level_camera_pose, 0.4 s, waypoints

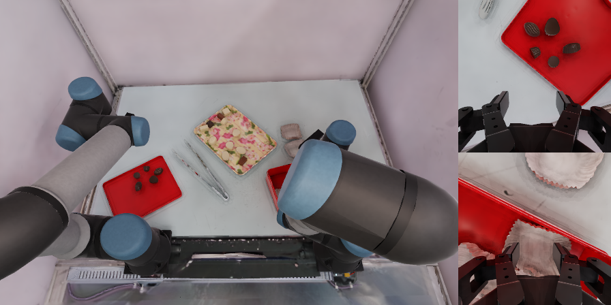R 278 926 463, -2 100 9, 76 -4 65, 44. L -409 817 520, -1 100 -1, -33 -1 -94, 59. Camera 960, -4 86 51, 100 4 0
R569732366498600509576496565044 L398704380499600499467499406059

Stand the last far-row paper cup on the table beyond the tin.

R570717365498600509576495565044 L398704380499600499467499406060
